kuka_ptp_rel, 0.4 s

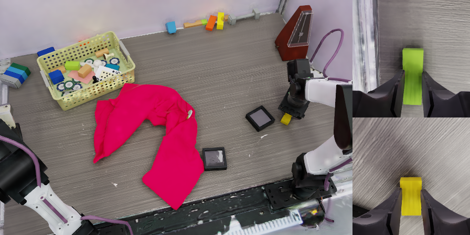R joints -13 81 34 -19 17 32, 253 -390 22, 34 -36 -87, -74 -67 -1, 25. L joints 33 103 53 -10 18 27, 339 484 19, 58 1 -82, 2 -100 0, 24. Camera -232 131 943, 52 -14 -84, -26 -97 0

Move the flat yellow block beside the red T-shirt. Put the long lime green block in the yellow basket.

R: PTP_REL {A1 3.61, A2 -2.77, A3 10.86, A4 -14.93, A5 1.79, A6 3.23}
R: GRIP(12.2)
L: PTP_REL {A1 -2.84, A2 -6.07, A3 6.32, A4 -11.81, A5 -1.44, A6 -2.88}
L: GRIP(11.8)
